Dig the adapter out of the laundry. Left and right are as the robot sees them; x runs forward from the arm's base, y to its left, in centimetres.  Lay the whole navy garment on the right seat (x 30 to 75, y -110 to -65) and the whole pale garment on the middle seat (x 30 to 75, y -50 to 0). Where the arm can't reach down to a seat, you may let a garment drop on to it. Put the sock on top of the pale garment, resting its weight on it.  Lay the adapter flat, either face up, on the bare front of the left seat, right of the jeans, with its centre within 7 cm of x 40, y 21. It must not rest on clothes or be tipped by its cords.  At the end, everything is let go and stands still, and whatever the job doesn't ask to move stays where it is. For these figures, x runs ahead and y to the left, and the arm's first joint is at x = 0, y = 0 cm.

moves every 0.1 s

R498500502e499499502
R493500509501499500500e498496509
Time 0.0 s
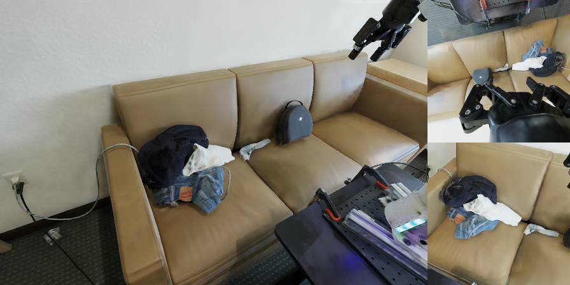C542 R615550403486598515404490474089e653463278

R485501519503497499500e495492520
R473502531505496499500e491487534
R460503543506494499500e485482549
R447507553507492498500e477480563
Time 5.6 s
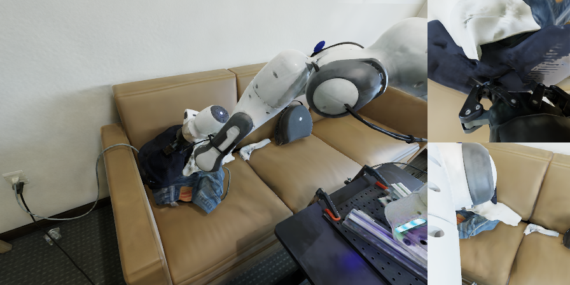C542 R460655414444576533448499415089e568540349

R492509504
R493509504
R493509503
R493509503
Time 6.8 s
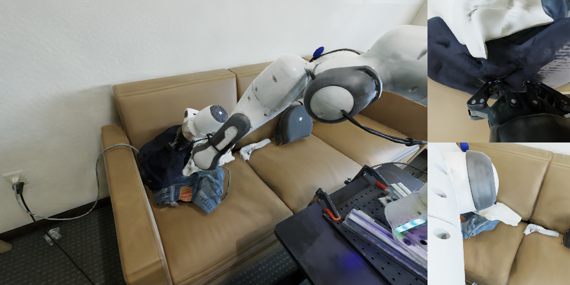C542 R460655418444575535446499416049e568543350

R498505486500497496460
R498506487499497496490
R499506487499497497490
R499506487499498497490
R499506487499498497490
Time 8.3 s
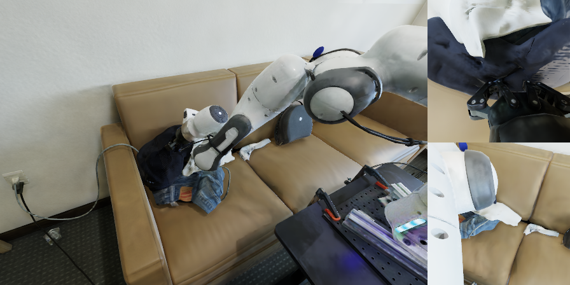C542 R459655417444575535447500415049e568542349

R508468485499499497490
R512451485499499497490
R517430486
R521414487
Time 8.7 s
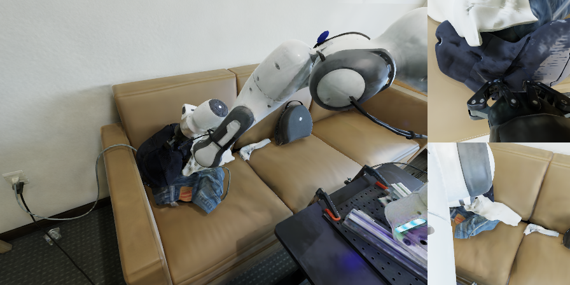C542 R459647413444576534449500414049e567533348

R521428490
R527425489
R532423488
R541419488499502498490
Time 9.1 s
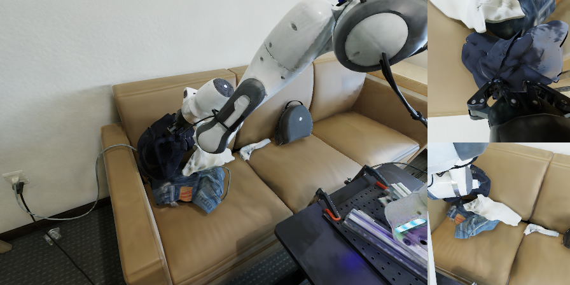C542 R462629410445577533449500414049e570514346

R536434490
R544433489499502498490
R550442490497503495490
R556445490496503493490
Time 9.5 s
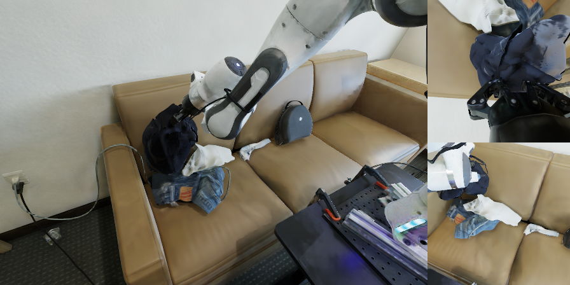C542 R471614407447578533448500415049e576497343

R559449491495504493490
R560452492495504493490
R561457492495504493490
R560460491496504493490
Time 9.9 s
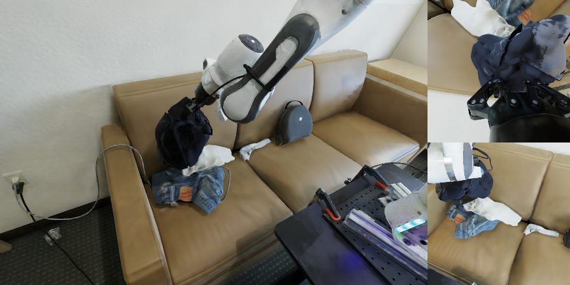C542 R484605405454583530446500416049e585484340

R559462490496503494490
R559462490496503494490
R557464491496503494490
R553466491496503495490
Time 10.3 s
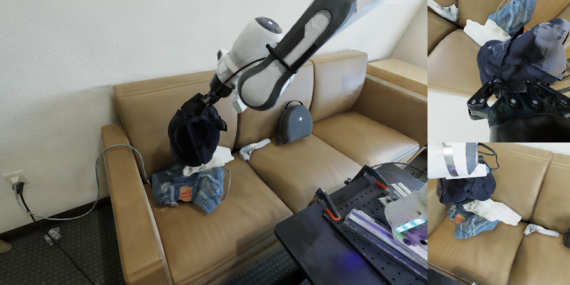C542 R498599403460587528443500418049e594474336

R545469491497502496490
R537471492498501497490
R531474494499501498490
R526476495499501498490
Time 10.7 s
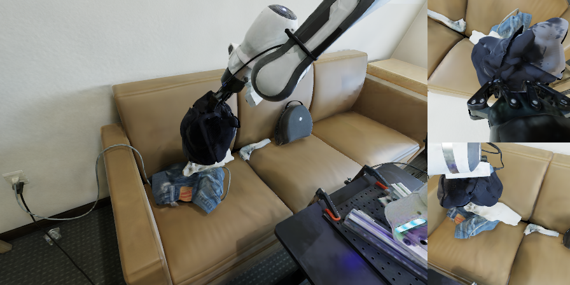C542 R506595401464590526442500419049e601469333

R522478497
R520479498
R518479500500500499490
R518480500
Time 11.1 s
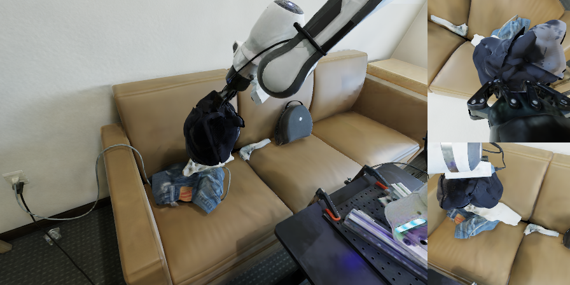C542 R510594400466591525441500419049e604466332

R517479501
R516480500500500500490
R513481500
R510482500
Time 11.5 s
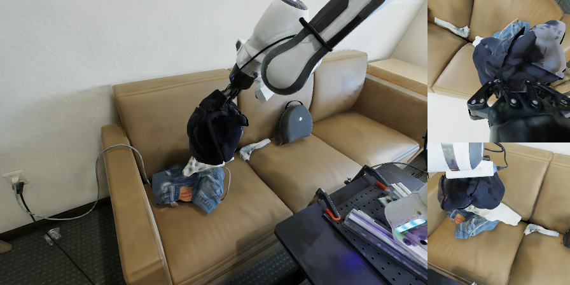C542 R513592399467591524441500419049e606465331

R508483501
R506484501
R506485501
R506486501
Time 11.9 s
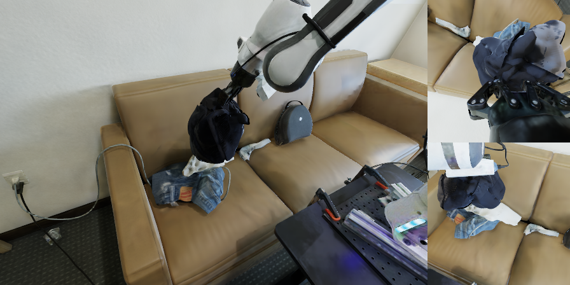C542 R514590400466591525441500419049e608464330

R505490500
R503494499
hold
R499502500
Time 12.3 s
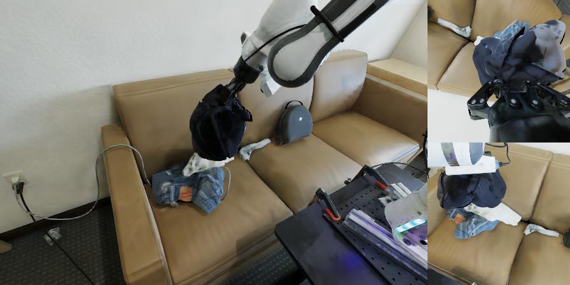C542 R515588399466591525441500419048e610463329

R498503501
R498503502
R497503502
R497503502
R497503502
R497502502
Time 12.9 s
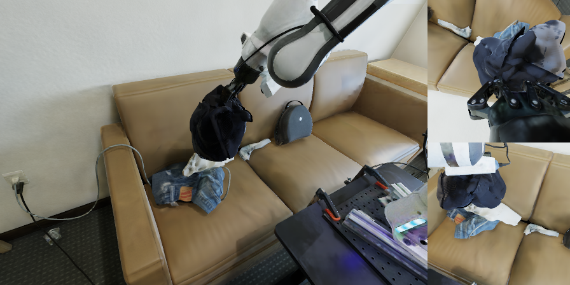C542 R515588399466591524441500419048e610463329

R497502502
R497501502
R497500502
R497499502
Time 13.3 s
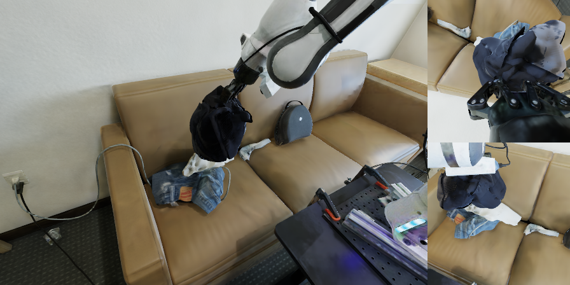C542 R515589399466591524441500419048e610463329

R497499502
R498499501
hold
hold
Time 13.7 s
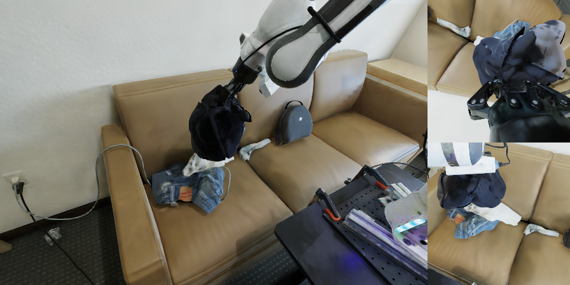C542 R514588400466591525441500419048e610463330

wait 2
R514503505500503499490
R528506510499506499490
R530507511499507499490
R539508512498509499490
R543507512498510499490
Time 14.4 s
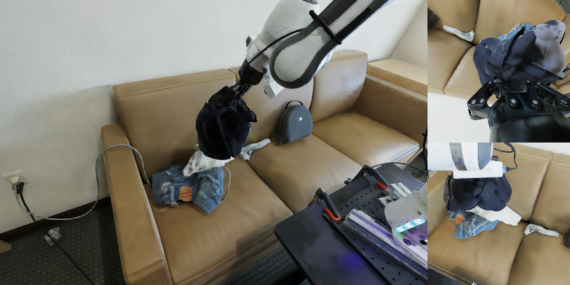C542 R522591404469592525437500422048e610463330

R548507512498511500490
R551505512498511500490
R553504511498511500490
R553503511498511499490
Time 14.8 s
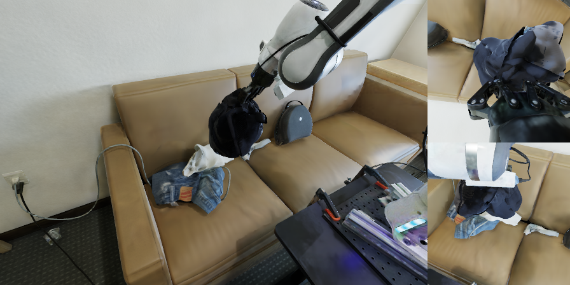C542 R535595409473593526429499430048e613463332

R553503511498510499490
R553503510498511499490
R552503510498510499490
R552503510499510499490
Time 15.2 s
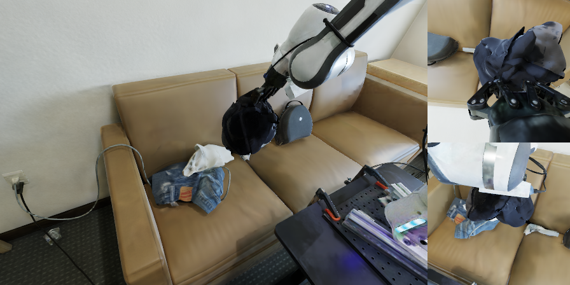C542 R549598415477594527422499438048e615462333

R552503510499510500490
R551503510499510500490
R552503510498510499490
R551503510498510499490
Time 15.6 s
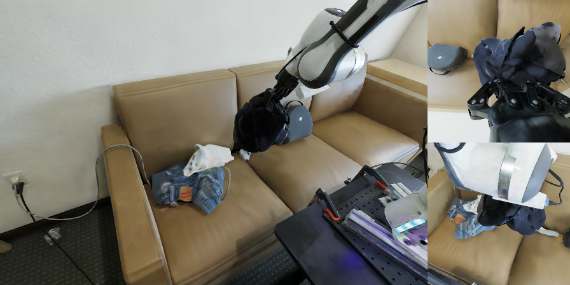C542 R563601420481594528415499447048e618462334

R551503510498509499490
R551504509498509499490
R551504509498509499490
R550505509498509499490
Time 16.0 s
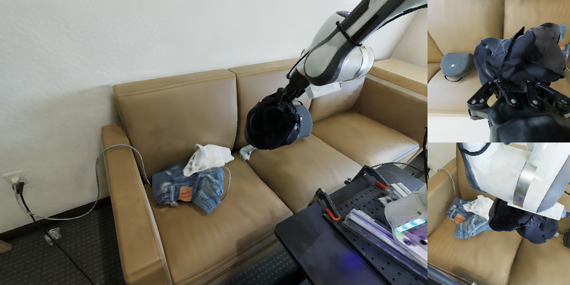C542 R575603424485595528411499454048e620462336

R550505510498510499490
R549506510498510499490
R549507511498510499490
R549509511497509498490
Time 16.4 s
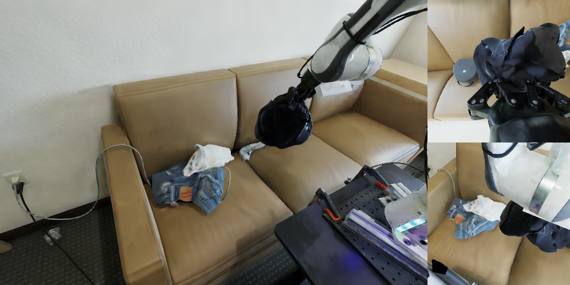C542 R591605429489595528406499465048e623462338

R549510511497509498490
R548510512497509498490
R548509513497510499490
R547509514498510499490
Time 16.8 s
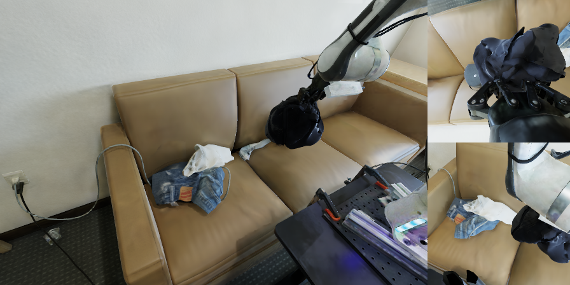C542 R605607433493596527403500475048e624463341

R547509515498510499490
R547509516499510499490
R547509516500510500490
R546509517501510500490
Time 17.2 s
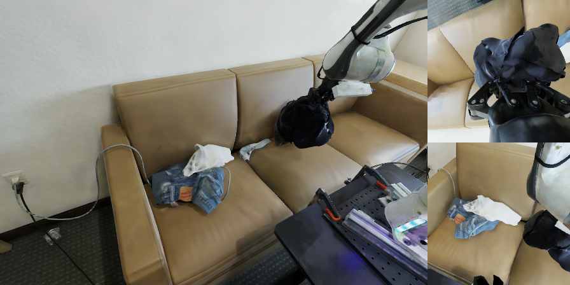C542 R619610437497596527401500486048e627465345

R546508517501510501490
R545508517502510501490
R544508518502509501490
R544508518502509500490
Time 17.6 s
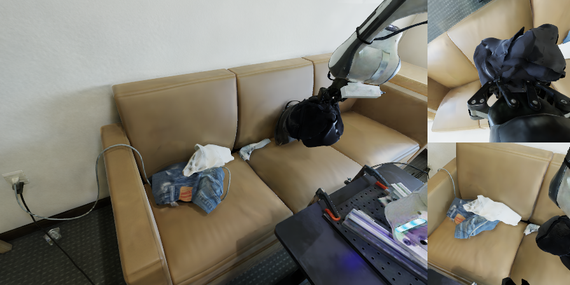C542 R632612441499596529400500495048e630466349

R544509518502510500490
R544509518503510500490
R544508518503510501490
R544508518503510501490
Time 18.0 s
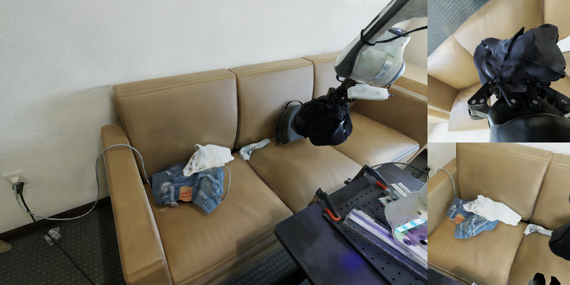C542 R645614446502595531400500506048e635469354

R545508518503510501490
R545507519503510501490
R544507519503510501490
R544507519502510501490
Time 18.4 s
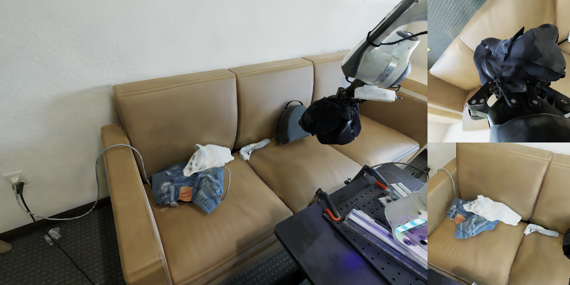C542 R661616451505594533402499518048e641473359

R544508519502510501490
R544508519503510501490
R544508519503510501490
R545508519503510501490
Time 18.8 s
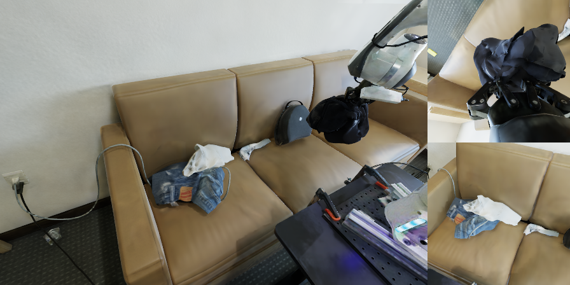C542 R675618455508593535404498528048e646476363

R545508520503511500490
R544508520503511501490
R544508520502511501490
R546508520502511501490
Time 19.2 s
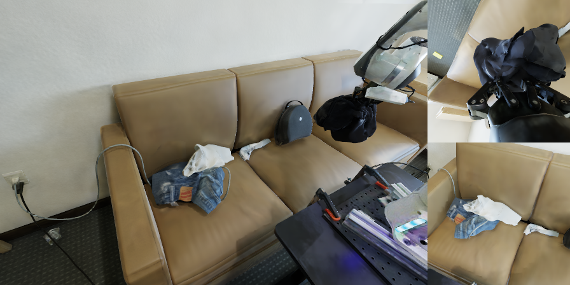C542 R689619460512592537407497538048e651481366

R547508520502512501490
R546509520502512501490
R545509521502512502490
R544510521502511502490
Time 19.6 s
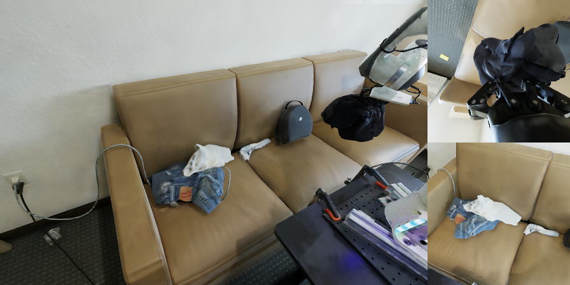C542 R703621465516591538412496547048e655486370

R545510522501511501490
R546510523501510500490
R545510524501509499490
R544510525501509499490
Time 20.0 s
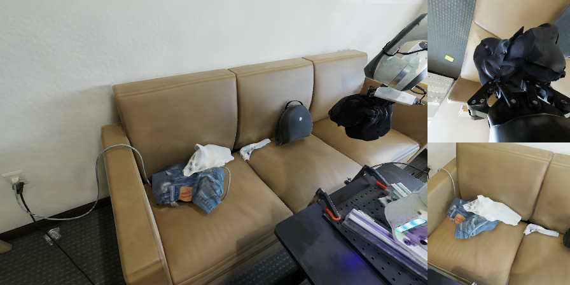C542 R716623470521590538416496555048e658493375

R544510526501509499490
R544510526500509498490
R544510527500508498490
R544511528500508497490
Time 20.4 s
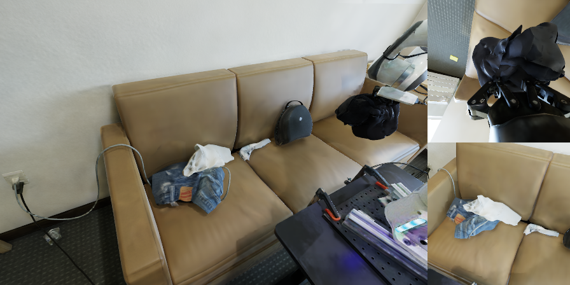C542 R728625475525590537420497560048e660500378

R544511528501508497490
R546511528501508497490
R547511527501508497490
R547511527500508497490
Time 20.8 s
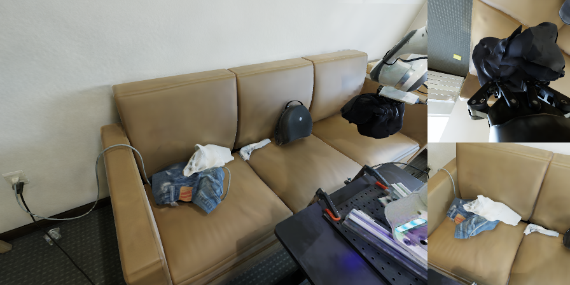C542 R742627482530588536426498567048e662512383

R548511528500508497490
R547511527500508497490
R544511525500507496490
R534509520500505497490
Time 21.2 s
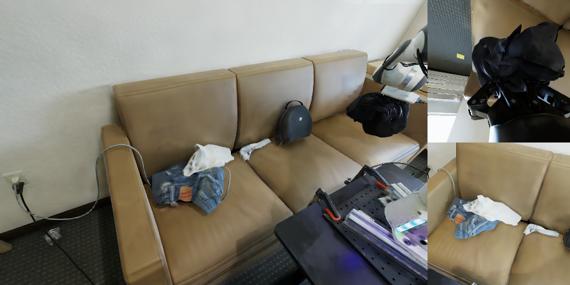C542 R753629489534587535431498572048e665525385

R528509516500503497490
R524508513500503498490
R523507511
R522507509
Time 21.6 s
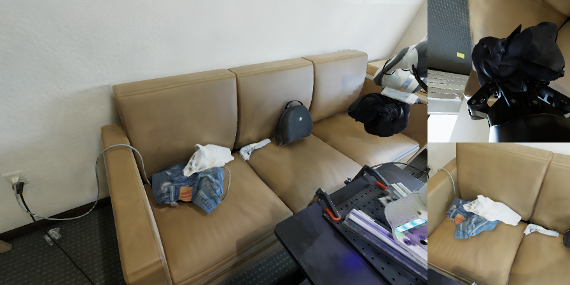C542 R759632492535587535432498573048e669534384

R518505506
R517505505
R516505504
R515505504
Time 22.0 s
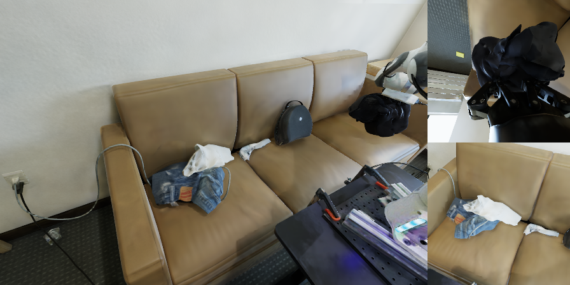C542 R762633494535587535432498573048e672540383

R514504502
R514504502
R514504501
R514503501498501498490
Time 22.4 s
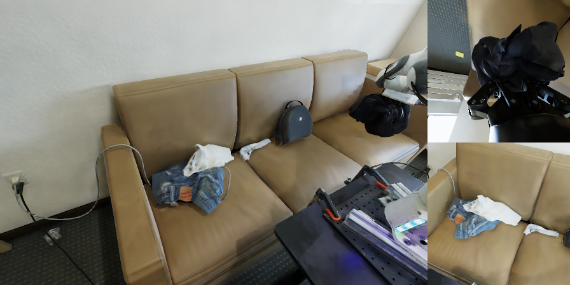C542 R763634495535587535432498573048e674545382

R512502500498501498540
R510502499498501498540
R508501498498502498540
R507502496498502499532
